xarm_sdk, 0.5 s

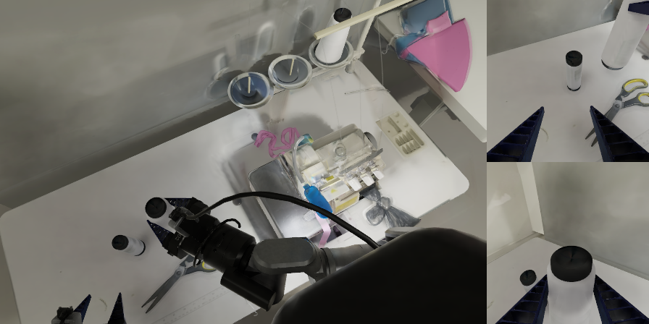R 411 128 211, 80 56 -20, 57 -82 0, 55. L 304 310 151, 77 -34 -54, -40 -92 0, 65. Camera 161 42 924, 35 -18 -92, -45 -89 0
right.set_servo_cartesian([410.9, 127.9, 211.4, 179.8, -78.4, 35.0])
right.set_gripper_position(452)
left.set_servo_cartesian([304.4, 310.3, 150.9, 179.8, -57.3, -23.6])
left.set_gripper_position(535)

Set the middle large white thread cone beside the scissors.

right.set_servo_cartesian([416.7, 142.8, 150.7, 177.7, -78.2, 39.1])
right.set_gripper_position(117)
left.set_gripper_position(540)
